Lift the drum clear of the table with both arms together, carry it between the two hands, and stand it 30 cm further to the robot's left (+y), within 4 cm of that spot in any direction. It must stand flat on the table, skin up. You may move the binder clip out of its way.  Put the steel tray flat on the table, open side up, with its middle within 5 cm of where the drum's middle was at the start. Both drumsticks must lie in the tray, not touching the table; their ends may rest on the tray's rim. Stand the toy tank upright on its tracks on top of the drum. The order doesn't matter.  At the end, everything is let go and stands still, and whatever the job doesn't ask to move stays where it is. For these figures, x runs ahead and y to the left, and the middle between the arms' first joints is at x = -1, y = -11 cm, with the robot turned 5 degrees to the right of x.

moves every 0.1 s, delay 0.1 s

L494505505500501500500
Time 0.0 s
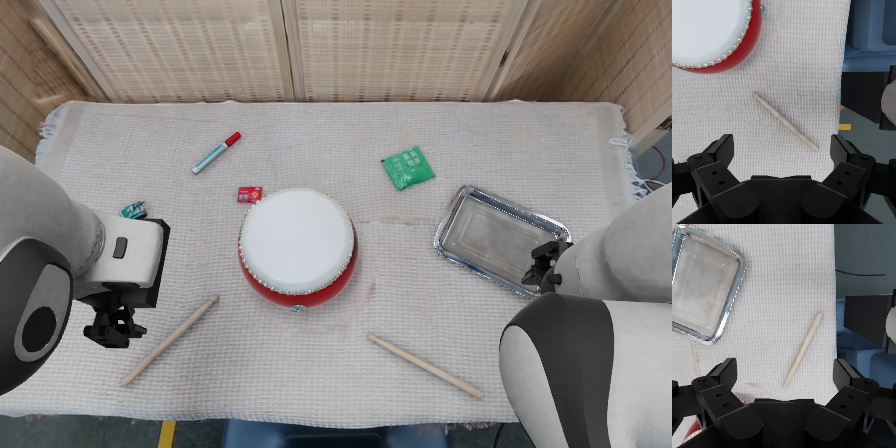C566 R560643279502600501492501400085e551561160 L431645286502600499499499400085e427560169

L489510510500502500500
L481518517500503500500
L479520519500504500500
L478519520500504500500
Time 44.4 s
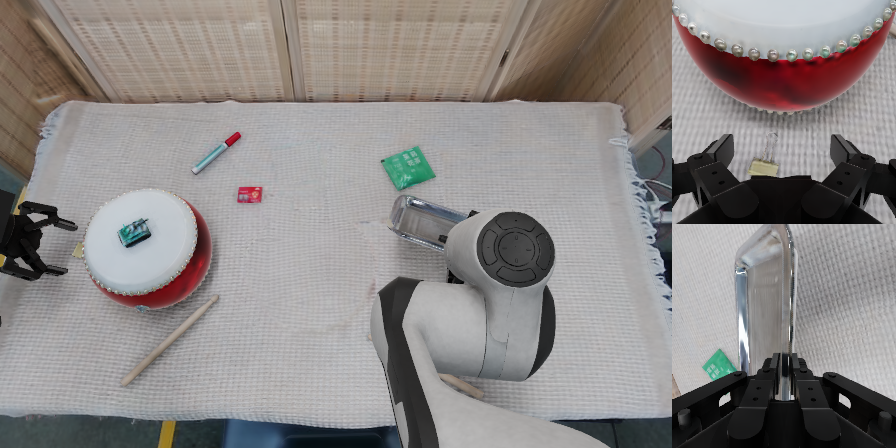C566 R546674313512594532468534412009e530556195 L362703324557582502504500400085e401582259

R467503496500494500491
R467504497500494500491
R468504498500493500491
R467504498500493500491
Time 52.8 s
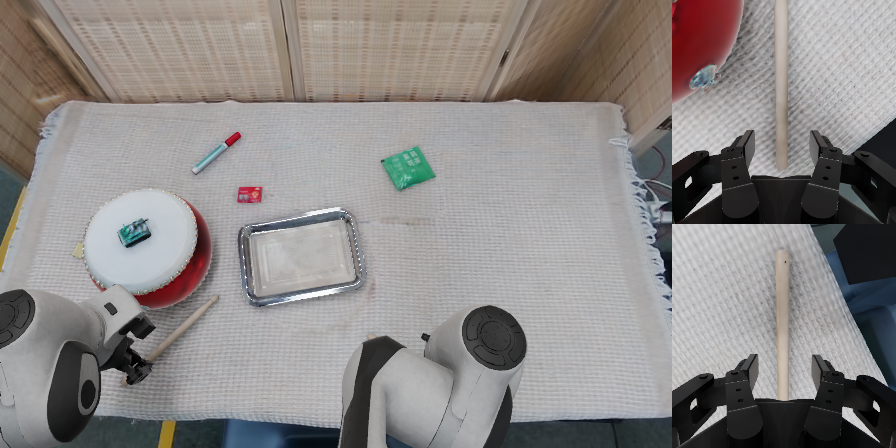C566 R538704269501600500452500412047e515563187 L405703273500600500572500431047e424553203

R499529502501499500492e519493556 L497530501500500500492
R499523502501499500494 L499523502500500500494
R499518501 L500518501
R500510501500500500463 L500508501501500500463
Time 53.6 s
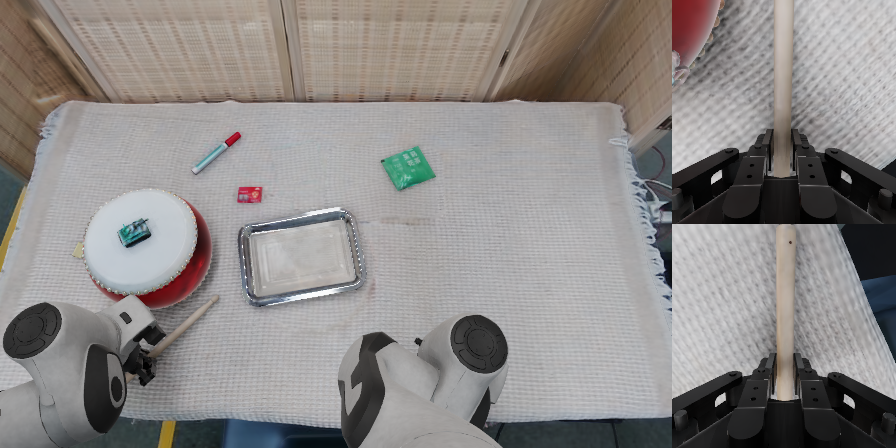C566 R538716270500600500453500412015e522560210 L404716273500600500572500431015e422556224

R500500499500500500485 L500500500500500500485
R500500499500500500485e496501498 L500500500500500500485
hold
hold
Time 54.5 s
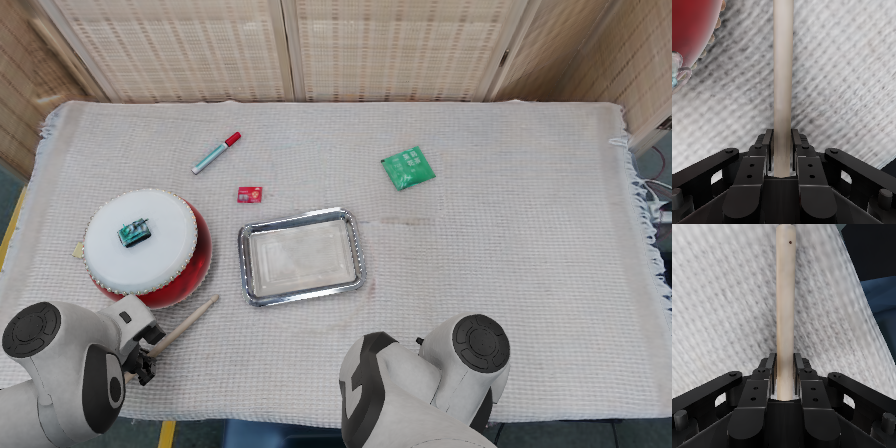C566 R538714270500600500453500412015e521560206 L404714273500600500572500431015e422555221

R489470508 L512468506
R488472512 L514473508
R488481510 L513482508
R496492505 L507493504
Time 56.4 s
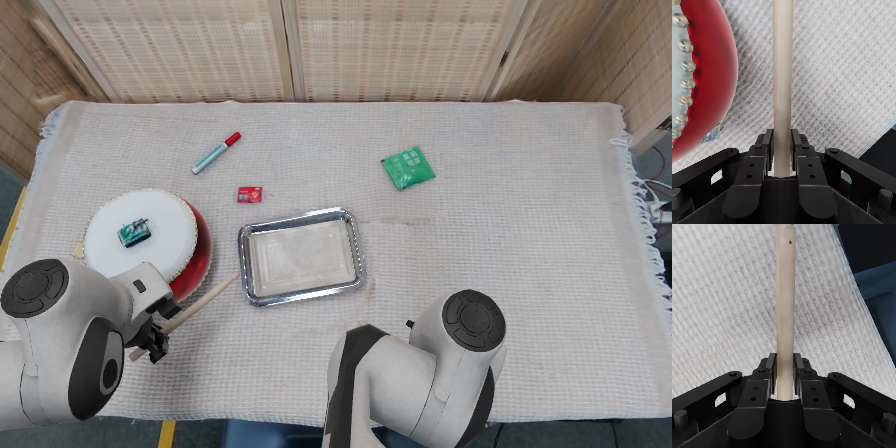C566 R533702274500600500453500412015e514563188 L417695282500600501565500424015e425553199

Re493504498 L529495517500508498490
L529499517499508498490
L529503518500509499490
L529504519500510499490
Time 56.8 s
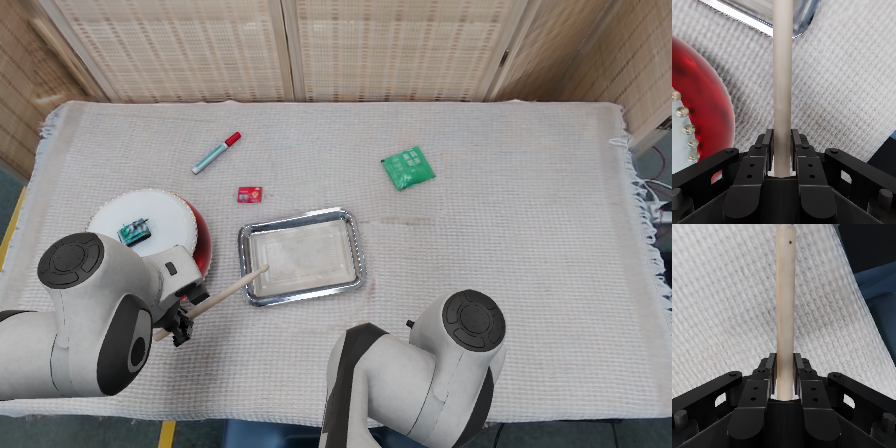C566 R533702274500600500453500412015e512564188 L430694290502600500554499416015e426553204

L528504518501510499490
L528505517500509499490
L528504518501509499490
Re493505497 L529504518500510499490
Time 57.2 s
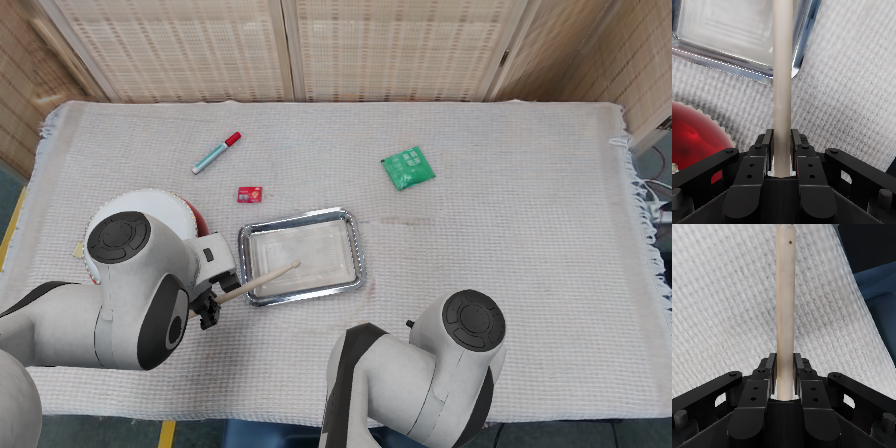C566 R533702274500600500453500412015e512564187 L440695296503600501542499409015e429553212

Re492505497 L528504519500509498490
L528505518500509499490
L529505518501509499490
L529504518501508499490
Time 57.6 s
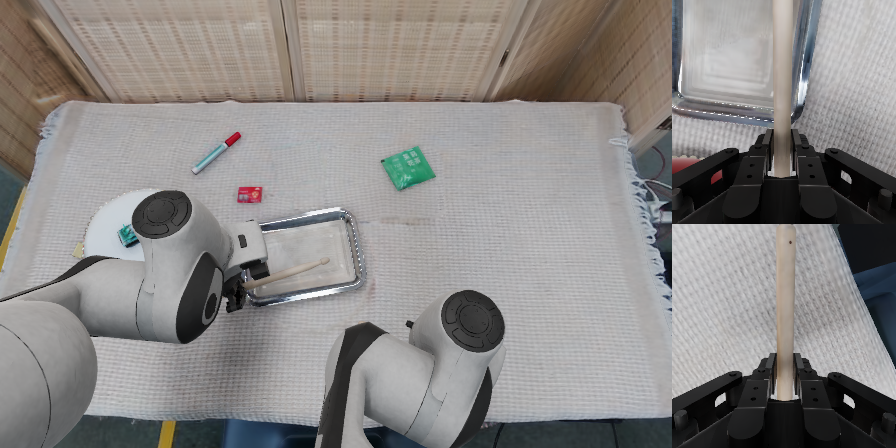C566 R533702274500600500453500412015e511565186 L451697304505600501529499404015e432555221

L528506518501507499490
L526508518500507499490
Re493505498 L524516515500505499490
Re492505498 L521521514500503499490
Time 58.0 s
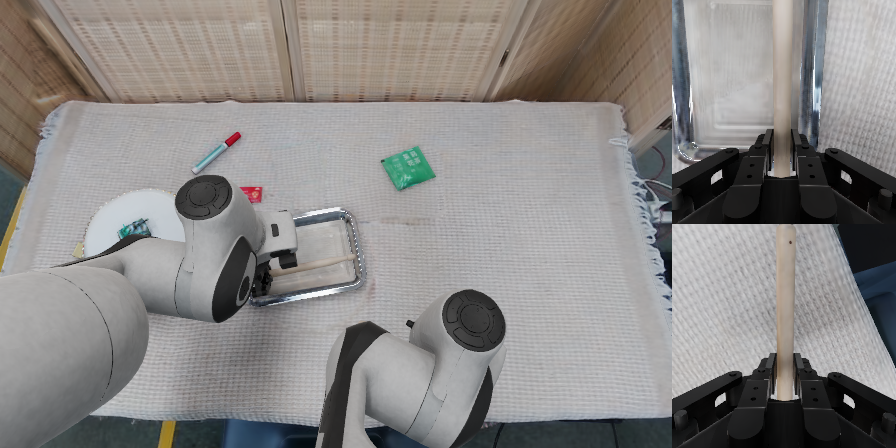C566 R533702274500600500453500412015e511565187 L462700311507600501519500402015e437558230

L513527509
L508528506
L502522503
L501516502
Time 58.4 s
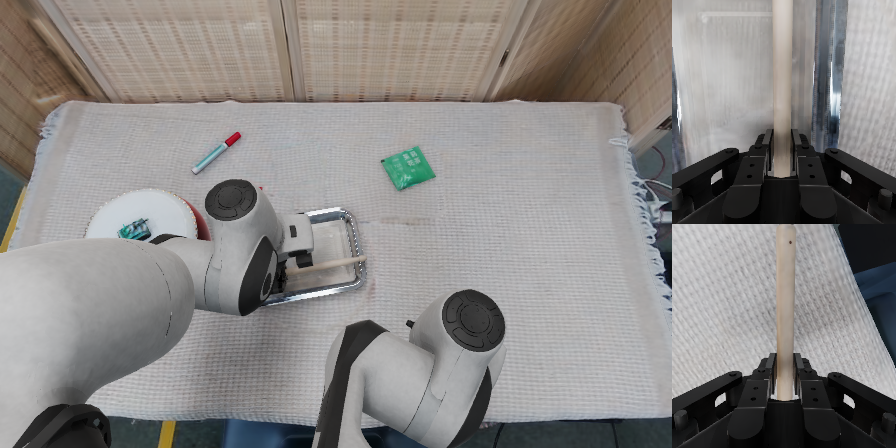C566 R533702274500600500453500412015e509567186 L467711314507600500517499401015e441563241

L500506501
hold
Re493505498 L500500500500500501517
Re492505497 L500500500500500501517
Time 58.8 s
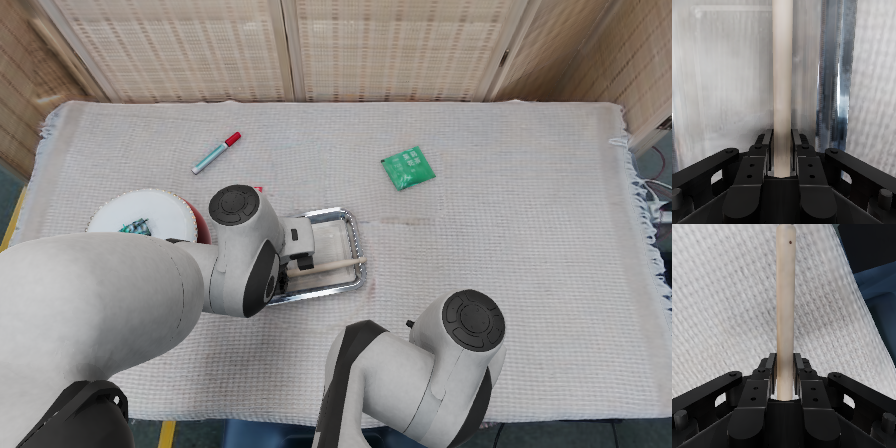C566 R533702274500600500453500412015e509567186 L467714315507600501517500401015e442565243

L500500500500500500517
L499500501500500500508
R493500508500499500490 L499490501
R487500513500497500490 L500482500
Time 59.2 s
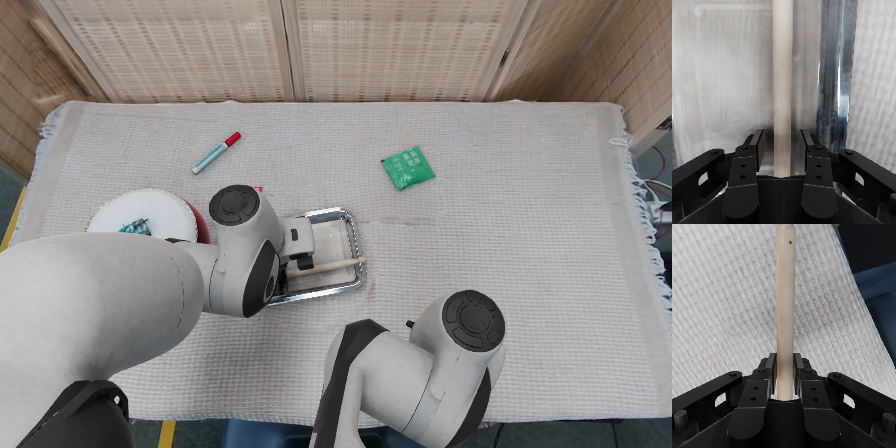C566 R533702275500600500453500412015e507568185 L467714315507600501517500401032e441565243

R488500512 L500481499
R493500508499498500490 L497486499
R494500506499497500490 L497491499
R491500509e494504504 L497490500
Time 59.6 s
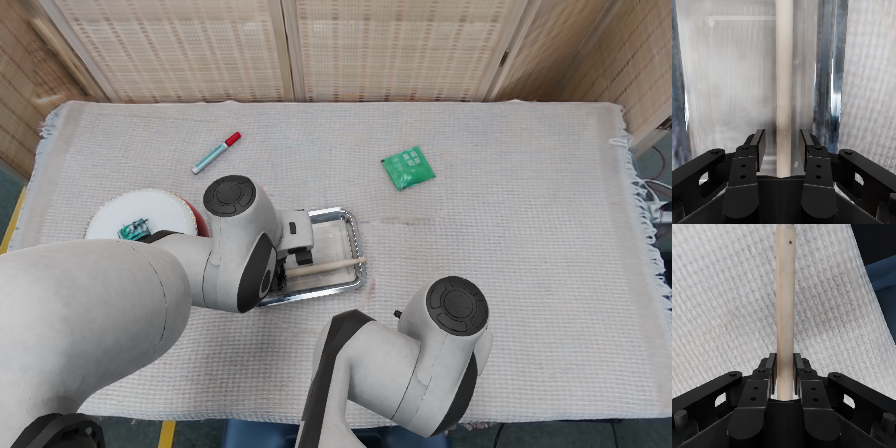C566 R528702279500600500457500410015e507568188 L467708315507600501517500401032e440562239

R494500507500498500490e493505503 L497489499
R496501504 L497492499
R495500504500498500490 L497493499
R495500505 L498492500
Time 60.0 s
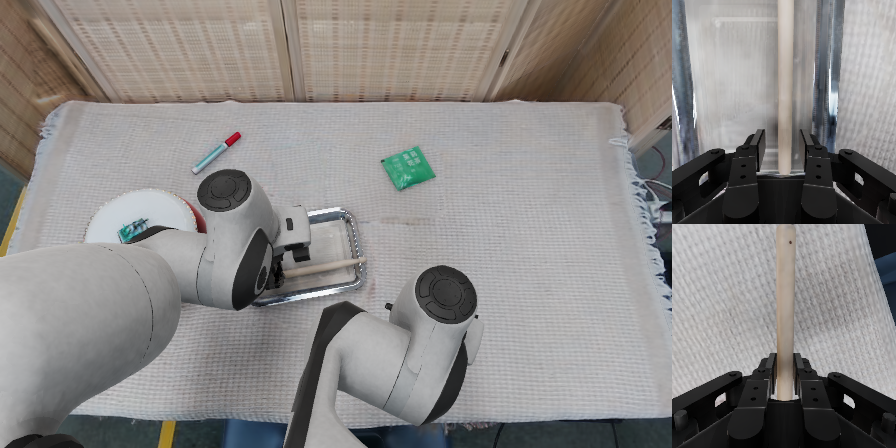C566 R525702281500600500459500409015e506568190 L466704315507600501517500401032e439561236

R495500505 L497491500
R497501503 L498495499
R499501500 L498498499
hold
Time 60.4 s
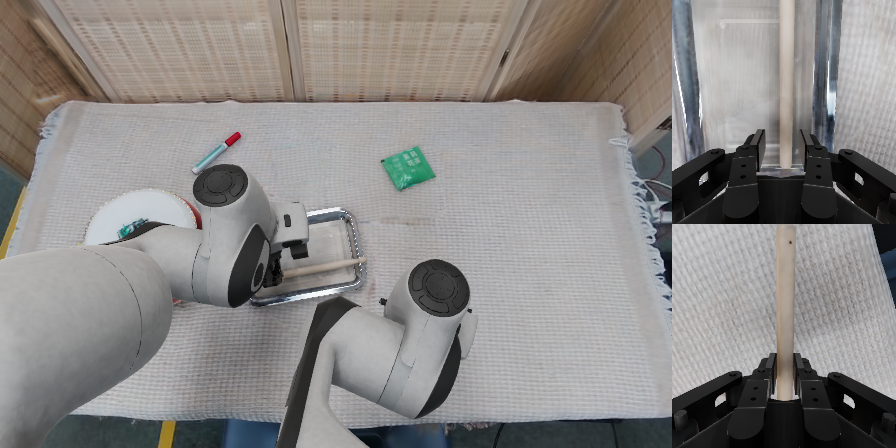C566 R524702283499600500460500408015e505569191 L466702315507600501517500401032e438560234

hold
hold
hold
R490500510500495500490 L492487502
R479499520500492501490 L485475504
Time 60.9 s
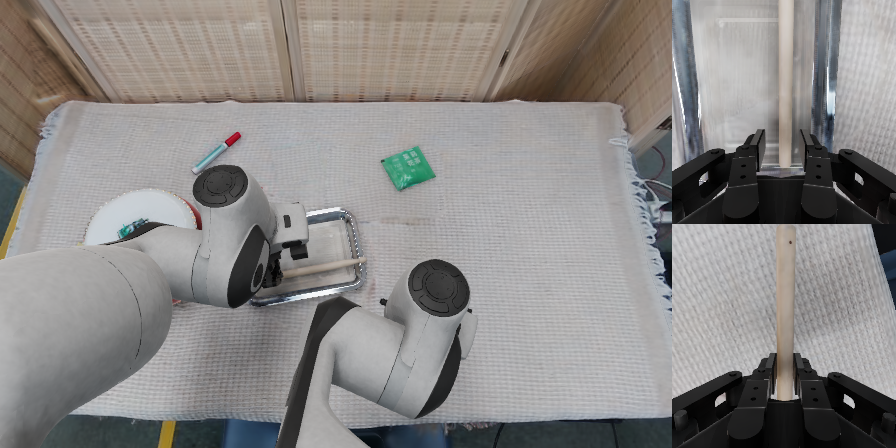C566 R523702283500600500463500407015e505569192 L465701316507600501517500401032e437559232

R472499528500491501490 L476469505
R475499527500491501490 L474473505500501501500
R476500525500490501490 L473480506500501502507
R474500525500490502490 L474480506499500502507
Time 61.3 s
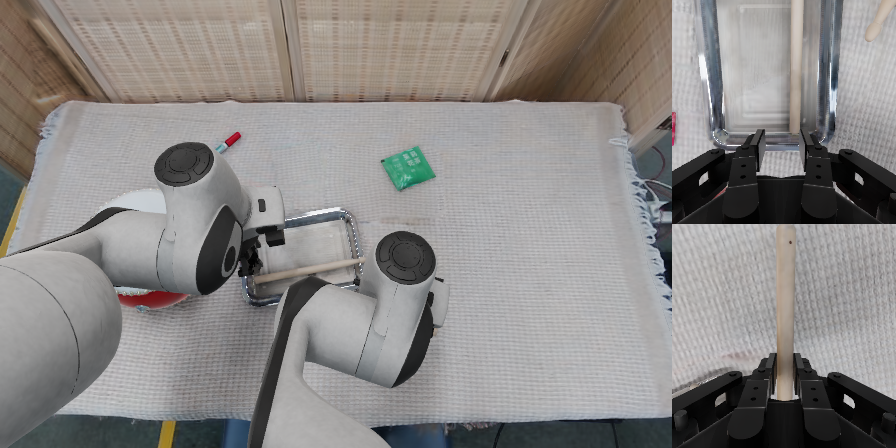C566 R511701294498600500476500403015e503570199 L454690318506600502517501401034e433556226

R474500525499490501490 L473478507499500501509
R475500526499490501490 L472479507
R475500526500490501490e495507520 L472480507500500501507
R475501525500490501490e495508520 L472480506
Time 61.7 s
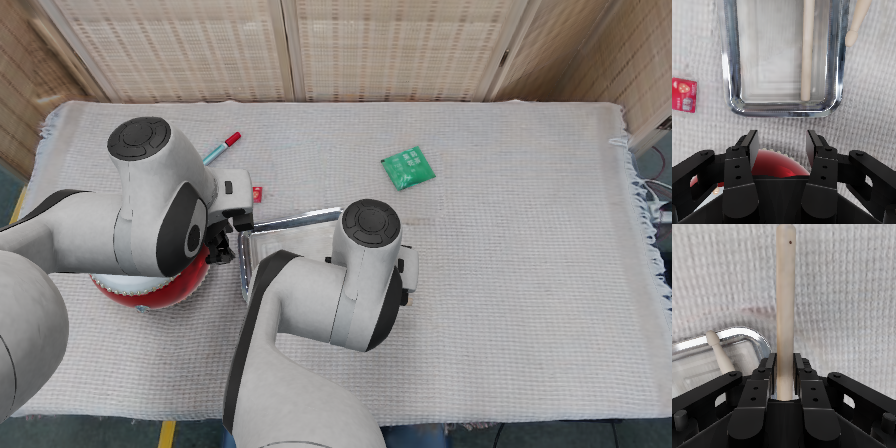C566 R502700303496600500489499401015e501572205 L444682320505600501517500401043e430555222

R475500525500490501490 L473479507499501502509
R474500525500491501490 L473479506499501501505
R475501526500491500490 L473479507499500501508
R475502525500491500490 L473479507500500501505
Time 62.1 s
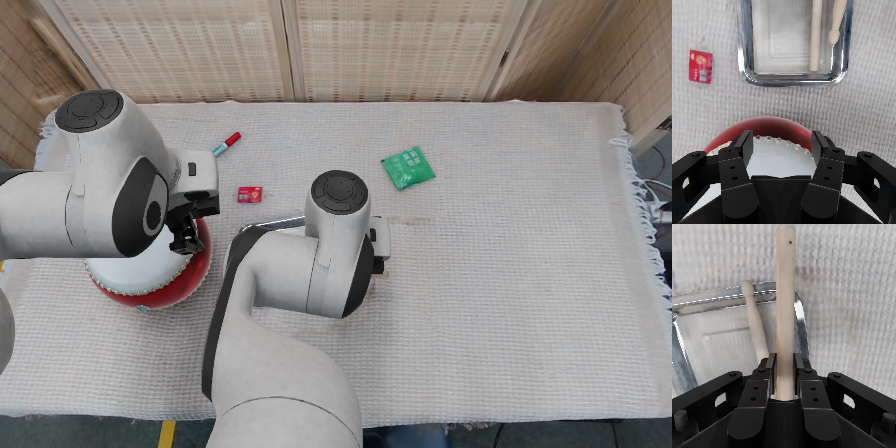C566 R491700313495600500503500400015e498576212 L432674323503600501517500401053e428554219

R474501526500492501490 L472479507499501501508
R474502525500493501490 L473480507499501501505
R476508524499494501490 L473480507499500501508
R476515523499496500490e493519523 L473479507500500501505
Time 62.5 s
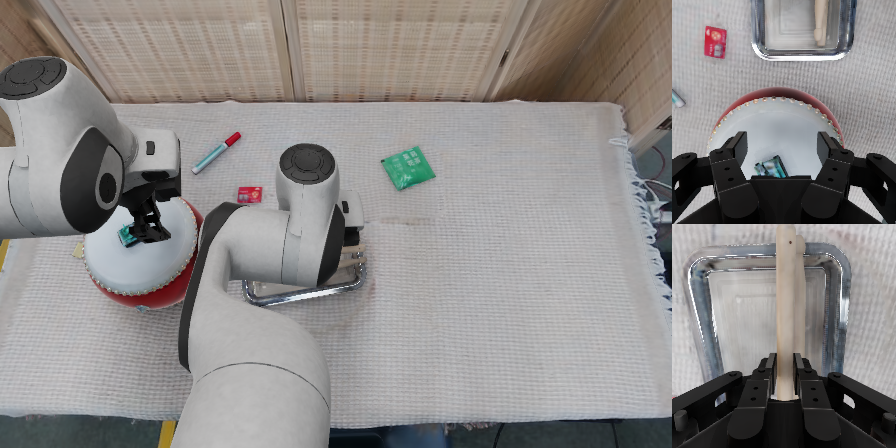C566 R479700324494600499515500401015e494583219 L419664326501600500517500401062e426554217

R483525517e494520522 L478482505500500501508
R489530511 L482485504
R496528504 L492494502
R496521502
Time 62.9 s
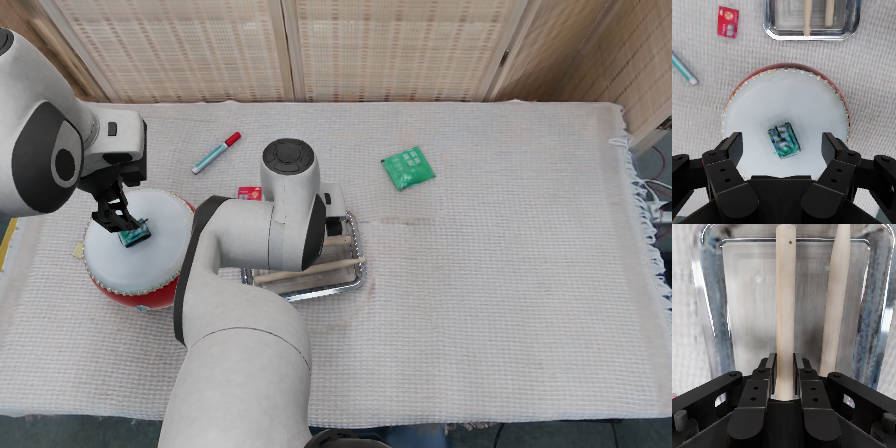C566 R475709328494600499516500401015e492589226 L412658328500600500517501402070e425554216

R498509501
R499503500
R499501500500499501517
R498501499500499501517
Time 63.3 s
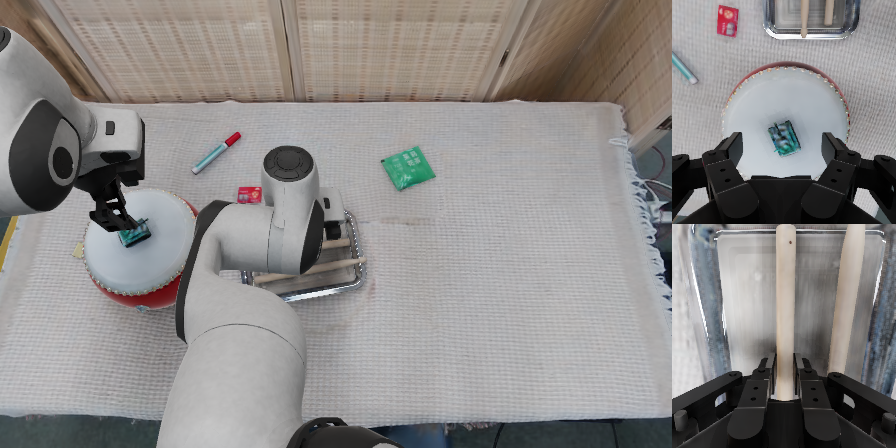C566 R474713329494600499517500401015e491592227 L411659328500600500517500401070e425554216

R499501499500500501517
R500501499500500500508
R500492499
R499483500
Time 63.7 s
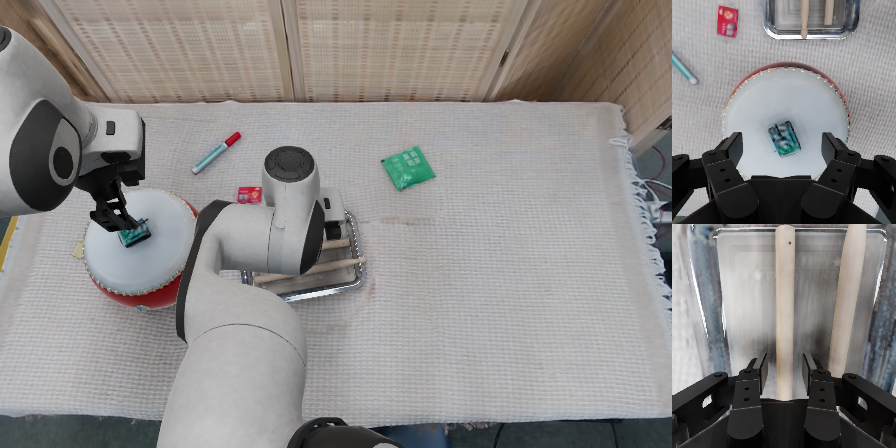C566 R474713329494600499517500401032e491590226 L412659328500600500517500401070e425554216

R500470499500500500512
R501466498499500500512
R502473497499500500509
R501479498500500499518
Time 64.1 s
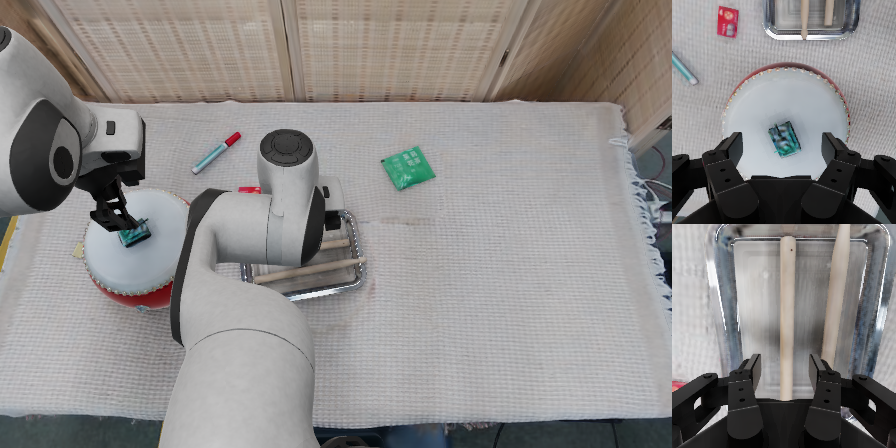C566 R474702329493600499517500401044e494586224 L412659328500600500517500401070e425554216

R501483498500501499518
R500482498500501499514e509488496
R501484498499500500505e510488498
R502488499
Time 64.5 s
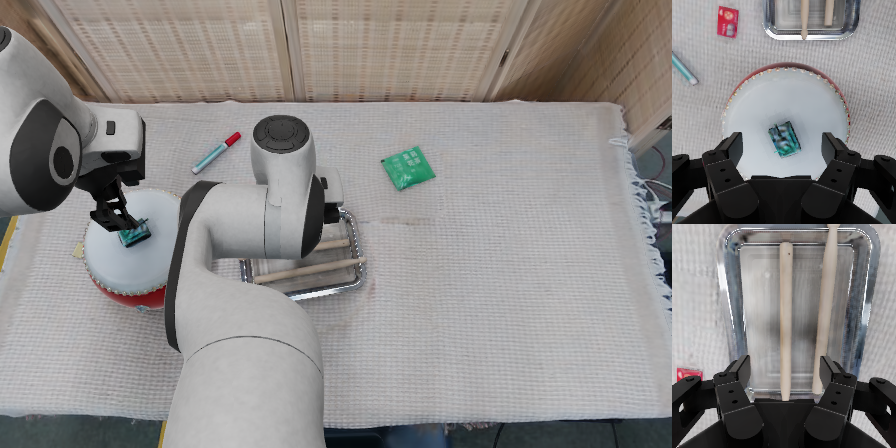C566 R473694329493600499517500401062e496582222 L412659328500600500517500401070e425554216

R500495499
R500495499500500499508
R500493499500500499508
R501491499500500500505
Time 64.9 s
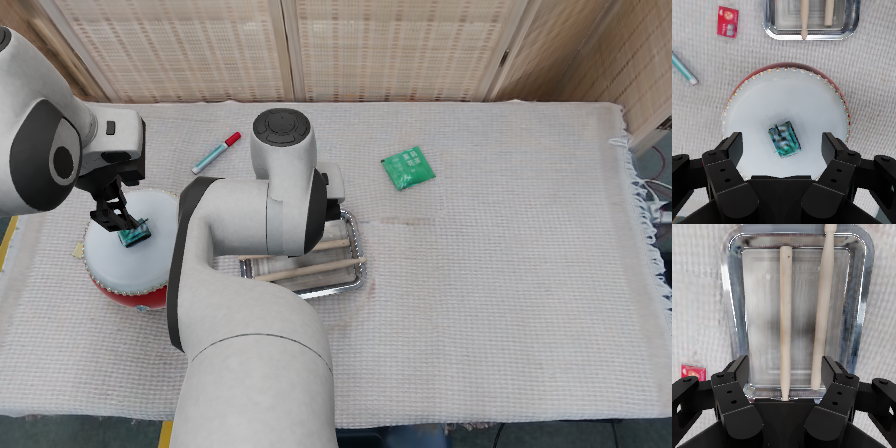C566 R474691329493600499517500401067e498580222 L412659328500600500517500401070e425554216

R500492499
R501493499
R501495499
R500497499
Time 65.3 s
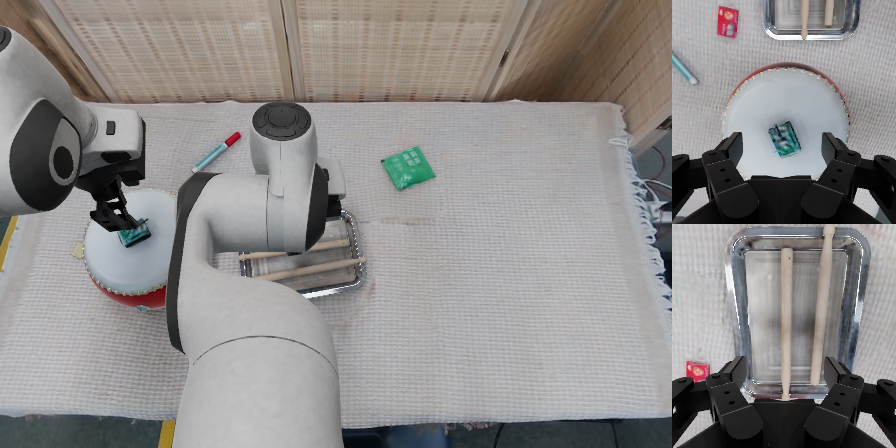C566 R474689329493600499517500401070e499579222 L412659328500600500517500401070e425554216

hold
hold
hold
hold
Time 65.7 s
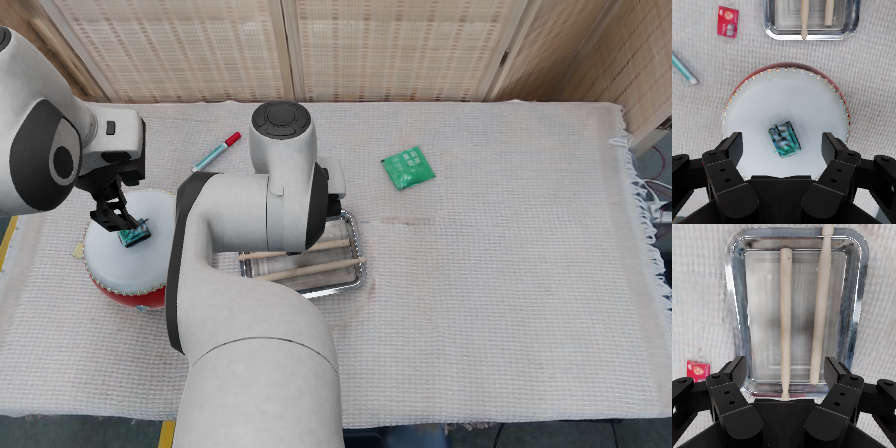C566 R474688329493600499517500401070e499579221 L412659328500600500517500401070e425554216

hold
hold
hold
hold
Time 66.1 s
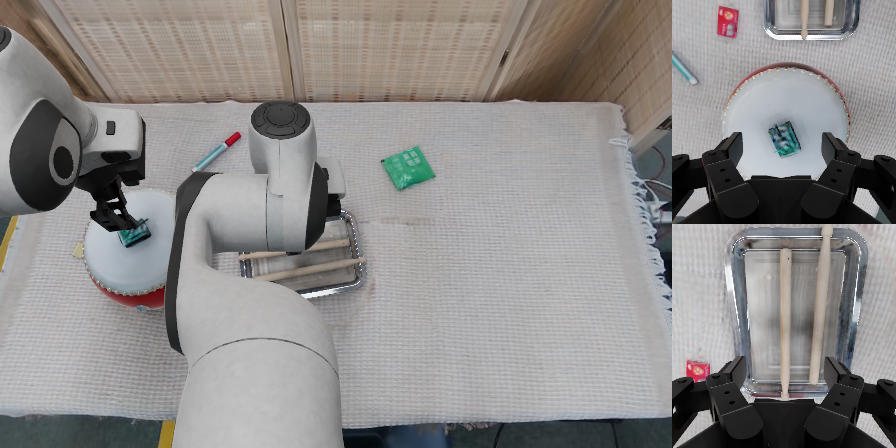C566 R474688329493600499517500401070e499579221 L412659328500600500517500401070e425554216

hold
hold
hold
hold
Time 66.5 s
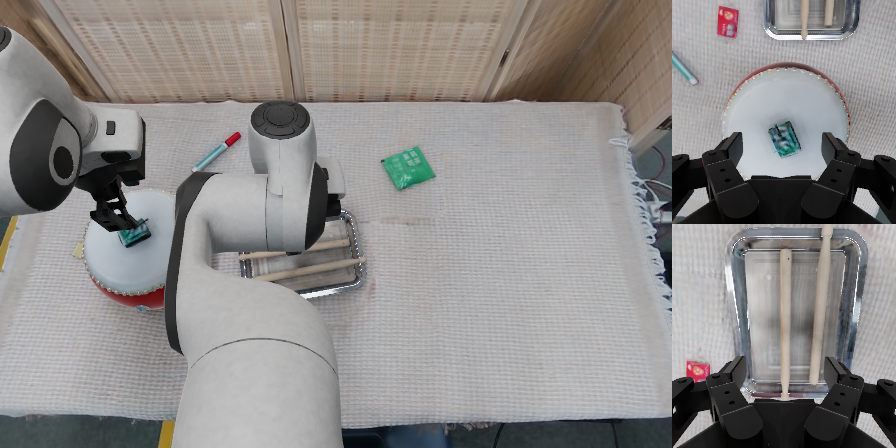C566 R474688329493600499517500401070e499579221 L412659328500600500517500401070e425554216

done
